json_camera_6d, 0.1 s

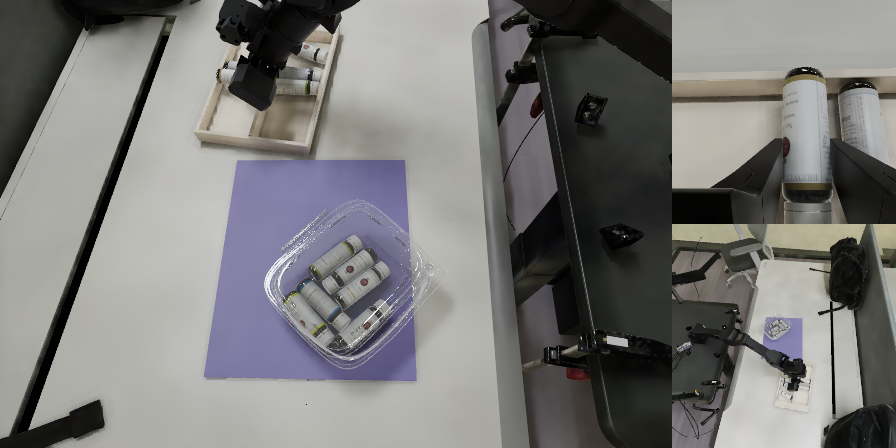R -147 -240 730, -60 25 76, 19 -88 44, 22. Camera 577, -2 -45 -89
{"arm": {"position": [-0.147, -0.240, 0.730], "rotation": [-0.779, -0.407, -0.478, 0.188, -0.878, 0.440], "gripper": 0.022}}

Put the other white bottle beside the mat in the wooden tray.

{"arm": {"position": [-0.148, -0.235, 0.739], "rotation": [-0.777, -0.409, -0.478, 0.193, -0.878, 0.437], "gripper": 0.017}}
